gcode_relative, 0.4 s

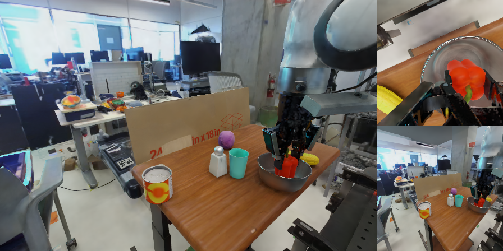R 446 19 57, -1 1 -100, 34 94 1, 41. Camera 266 426 293, 77 -54 -34, -57 -82 -1

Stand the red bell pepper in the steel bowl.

G91 G1 X0.4 Y-0.1 Z-4.6 A0.0 B0.0 C0.0 S1.4
